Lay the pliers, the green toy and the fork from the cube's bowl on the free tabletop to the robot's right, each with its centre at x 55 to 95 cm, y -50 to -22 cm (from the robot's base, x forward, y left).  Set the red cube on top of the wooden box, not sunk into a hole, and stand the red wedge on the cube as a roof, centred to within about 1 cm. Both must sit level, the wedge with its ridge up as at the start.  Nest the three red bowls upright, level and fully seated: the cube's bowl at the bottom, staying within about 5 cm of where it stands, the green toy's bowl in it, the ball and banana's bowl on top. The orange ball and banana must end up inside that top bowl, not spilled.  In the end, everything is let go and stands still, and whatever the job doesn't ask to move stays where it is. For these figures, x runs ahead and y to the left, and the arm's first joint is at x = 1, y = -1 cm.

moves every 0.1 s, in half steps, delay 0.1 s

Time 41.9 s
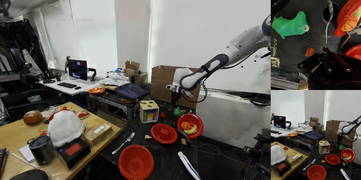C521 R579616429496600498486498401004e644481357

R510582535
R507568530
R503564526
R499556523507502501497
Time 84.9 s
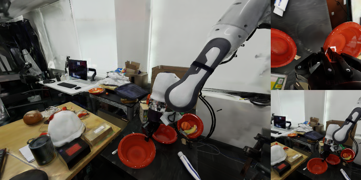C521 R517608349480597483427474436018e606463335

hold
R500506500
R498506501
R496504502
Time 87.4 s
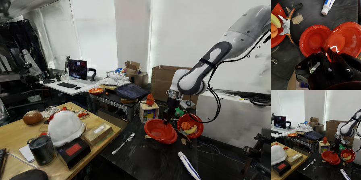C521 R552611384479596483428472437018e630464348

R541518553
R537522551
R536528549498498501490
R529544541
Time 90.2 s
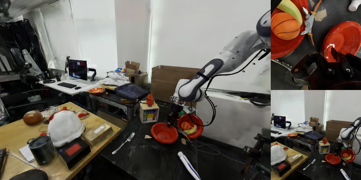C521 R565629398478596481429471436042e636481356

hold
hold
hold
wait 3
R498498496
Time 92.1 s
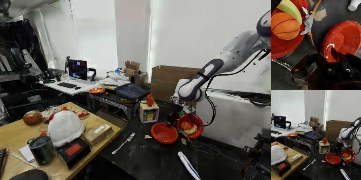C521 R564629398477596481429470436042e636480355

R525430495510504485500
R540420498520506471500
R563422498528508460500
R578424501534510454500
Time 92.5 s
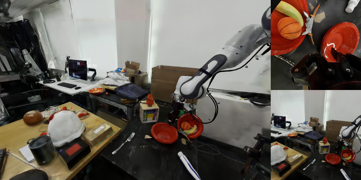C521 R567623398483597485426477436042e635474353

R564438499526508465500
R569438501527510467500
R576442506529510466500
R584444508533512461500
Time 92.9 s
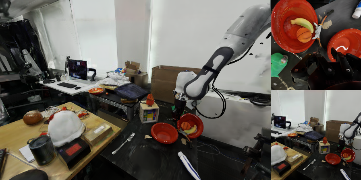C521 R576616398502600498422500437042e624462344

R576444506537512459500
R570440503537512459500
R564440501535512460500
R546450500526510472500
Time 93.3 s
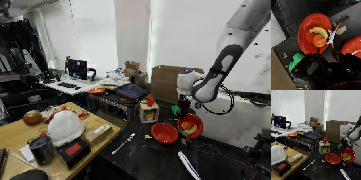C521 R589611399524596513423527443042e613456334

R547452502521508477506
R546456505518508479506
R549456505516508480500
R541458505515506482500
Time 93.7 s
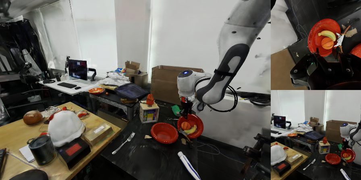C521 R596607399536591522425542449048e606454327

R529462502513504486500
R522464502510504490500
R518466499509504491500
R519466501509504491500
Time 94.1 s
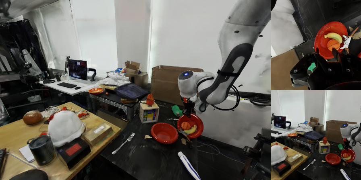C521 R600605400542587526427549452048e604453324

R517466502509504491500
R516466500509504491500
R512468500508502493500
R506472499506502494500
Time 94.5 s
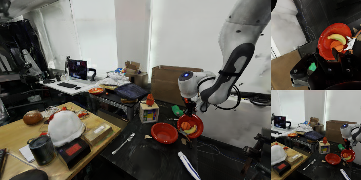C521 R604604400546584528429554455048e603453323

R502474499505502497500
R500476500
R498476501
R498476501
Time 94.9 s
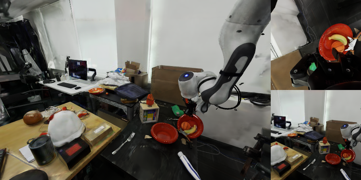C521 R605604400547584528429555455048e602453322

R497478499
R499484498
R499492498
hold
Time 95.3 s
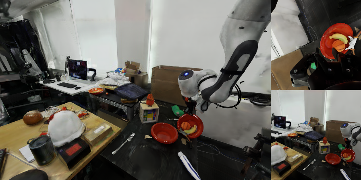C521 R604600400548583529429556457048e602451320

hold
R501504502
R501504502
R499504503
R499504503
R499504503
R499504503
R499504503
R499504503
R513524511500506500500
R524544519501510497500
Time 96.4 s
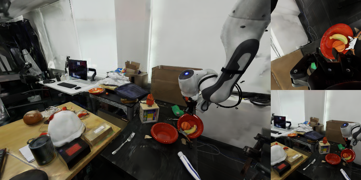C521 R604600400548583529429556457048e603451320

R532560526501510497500
R532570530502506499500
R523568526
R517560523
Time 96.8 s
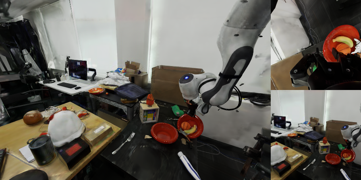C521 R610606401551581527429558460048e601455323

R505542518
R497526515
R490514515
R489508513
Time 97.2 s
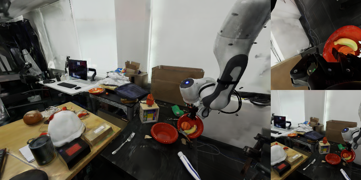C521 R613611402552581527429558460048e599460326

R489508513500500504460
R494508510499500503460
R497508506499500503460
R498508501499500503465
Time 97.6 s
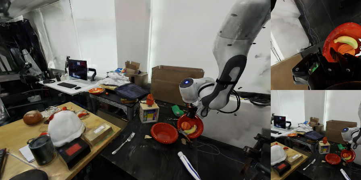C521 R612612404551582528429558461035e599461326

R498504496498500501475
R498502496498500501482
R500502496498500501482
R500502496498500501482
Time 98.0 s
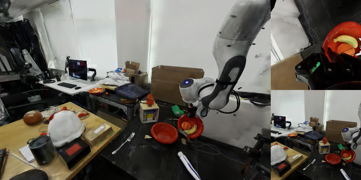C521 R612612404550582528428557461018e599461327

R500502496
R500502496
R500502496
R500502496
R504490498496500502490
R507478501494500506490
R515468503495500507490
R522458506493500508490
R530454509495500507490
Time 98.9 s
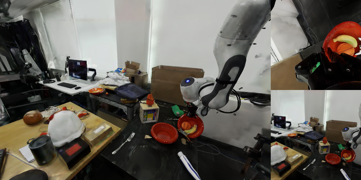C521 R613612405548584527427555460018e601460328

R535452510495500507490
R531454506492500514490
R523456501488500520490
R514458497483500532490
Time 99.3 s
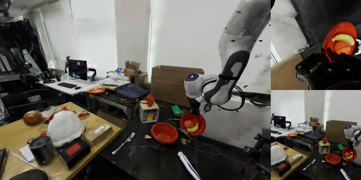C521 R617609408544587524424550458016e607457331

R508458493478500539490
R502456492477498545490
R501456490476498547490
R499456489477498549490
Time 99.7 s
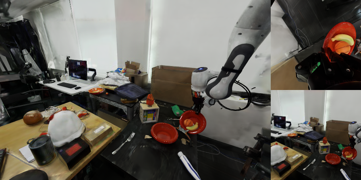C521 R618608408526596513416529455016e623452337

R497460486476498547490
R497462486476496547490
R499466482475496546490
R500468479474496544490
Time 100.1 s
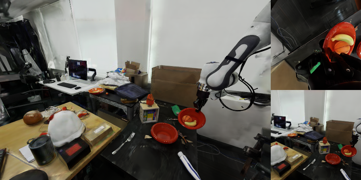C521 R617604409499600501411500454016e644449341

R498472480471494543490
R496482484480494529490
R492492490486494517490
R488500491492496507490
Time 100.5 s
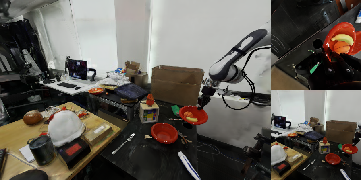C521 R618599408479597492414477454016e661449341

R483502489492496502490
R487500489493496499490
R493498492495496498490
R499498494
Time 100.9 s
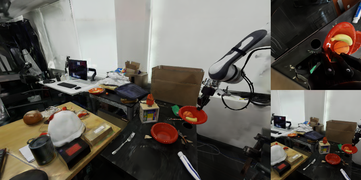C521 R616600407476597490415474454016e663450341

hold
hold
R504500498
R504500500
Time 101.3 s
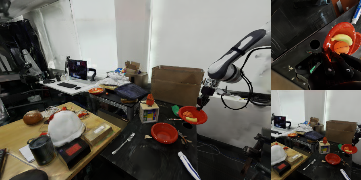C521 R616599406476596488415473454016e663451341

R504500500
R504500500
hold
hold
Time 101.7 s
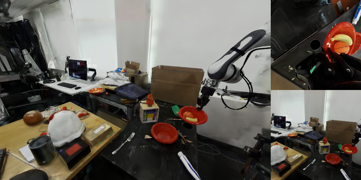C521 R616600406477597488415474454016e662451341

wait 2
R472506495499500503490
R443512488497500504490
R446514489
R430520484495502507490
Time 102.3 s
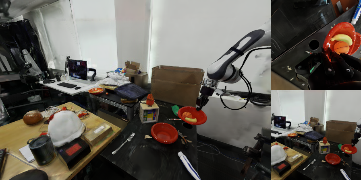C521 R613600405477596487416473453016e661451342

R422526486493504508490
R410532486494506510490
R424530491496506509490
R418530492494506510490
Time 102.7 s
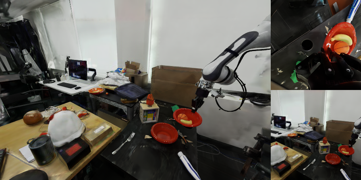C521 R603602402474595484418470452016e658453344

R414532493493508513490
R403532494494508515490
R420530496495508512490
R416530496495508512490
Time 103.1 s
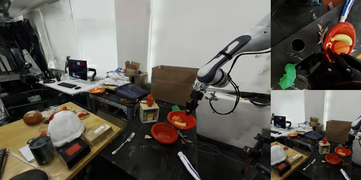C521 R593605399471594481419465453016e656457346

R411530496495510512490
R406530495495510512490
R400534493495510512490
R400538493495510512490
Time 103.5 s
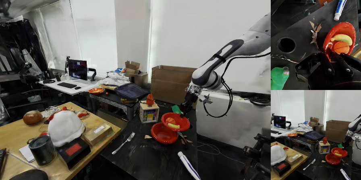C521 R581608396466591477421459454016e652462350

R414552497495510512490
R429560500496510509490
R451554506498510508490
R469552510500510504490
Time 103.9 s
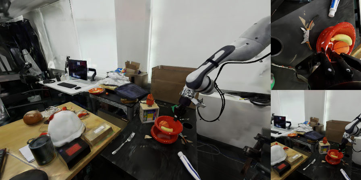C521 R570614393463589474423455455016e649469353

R482548512502510504490
R487544514502508504490
R491542512503506501490
R491534512503506501490
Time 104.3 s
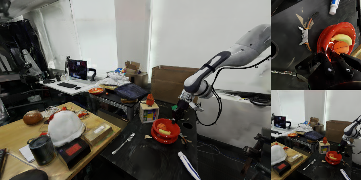C521 R568619393461588474423453457016e648474355

R491532512505504502490
R491530512505504502490
R492530511505504502490
R494532510
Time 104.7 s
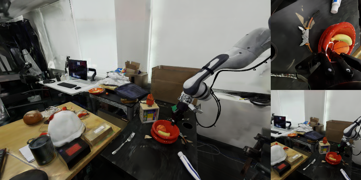C521 R568623393461588474422453458016e648477356

R494528510
R494522510
R494518510
R495514512
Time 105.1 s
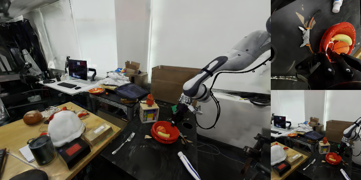C521 R567625393461588474422453459016e647479357

R495512512
R495510507503502501526
R497508504502502499526
R496504502500502500526
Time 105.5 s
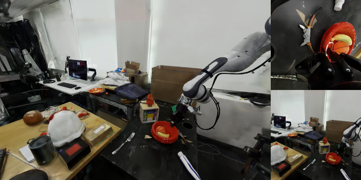C521 R567626394460589476422454458020e647481357

R498500501500502500517
R498498501500502500508
hold
hold
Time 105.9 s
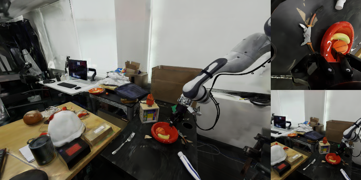C521 R567627395460589476422454458042e647481357

hold
hold
hold
hold
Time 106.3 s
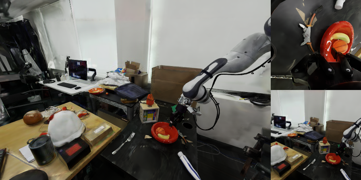C521 R567627395460589476422454458042e647481357

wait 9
R501500497
R501500497
hold
hold
hold
hold
R505472497
R511446494499502498500
R519438485505516493500
R528438476510532485500
R540458448514542481500
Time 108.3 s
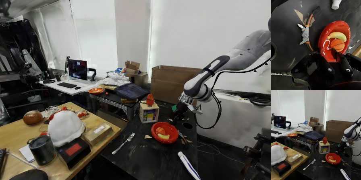C521 R567622395459589479420454461042e648477356

R551476426514548476500
R560492419515550473500
R564496421517550473500
R560494431517550473494
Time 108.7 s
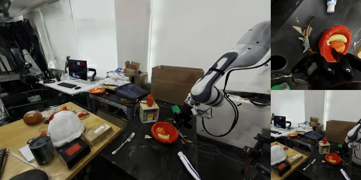C521 R571620387462592493411462476042e645469353

R556492440518550474494
R550490450515546478493
R543490458514538481500
R539490467512530484500
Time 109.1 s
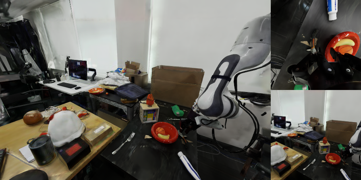C521 R578622375474596509403474498034e630464348

R536492478508524486500
R530492488506518490500
R524492494505516493500
R522492495505514493500
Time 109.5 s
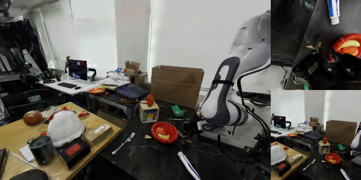C521 R581622370480597515403479507033e623463345

R520494491505512493500
R519494489505512493500
R517496489505512493500
R514496492503510494500
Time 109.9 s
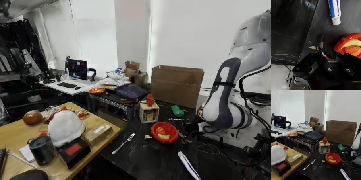C521 R584622368483597518403480513033e621463344

R511496496503506494500
R508496502502504495500e477492483
R507496505502504495500
R507496505
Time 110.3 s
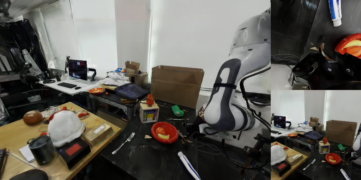C521 R585622367484597519403481515033e619463343

R504494507
R503494505
R502496504
hold
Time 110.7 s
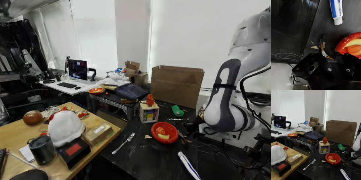C521 R585622368486597520403483515033e617463342

hold
R501504497
R501502497
hold
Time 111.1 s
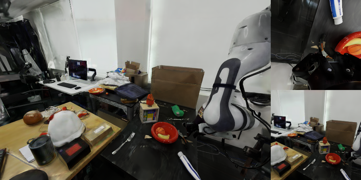C521 R586621368487597520403483516033e617462341

hold
hold
R494520510495498498500
R488540520487496498500
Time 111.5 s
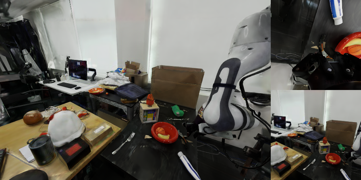C521 R586622368487597519403484516033e617462341

R484560529487494498495
R482574533492494498495
R485582527496494497500
R487590518499494498500
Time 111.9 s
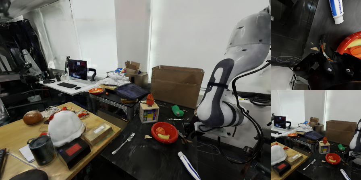C521 R584625370488598513403485517028e616463341

R490584510502494499500
R493576508502494499500
R494562510504494500500
R495550512504494500500
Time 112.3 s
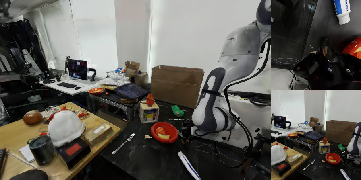C521 R583635371489599511403487518028e614472344

R495536512504492500500
R497528511505492502500
R499522510505492502500
R500520509505494502500e497524506
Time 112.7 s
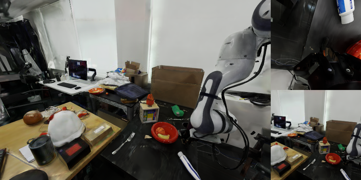C521 R583638371489599511402487518028e613475345

R500518509504494500471e497524506
R501518506504496500471
R499516503504498500475
R496512502504498500484
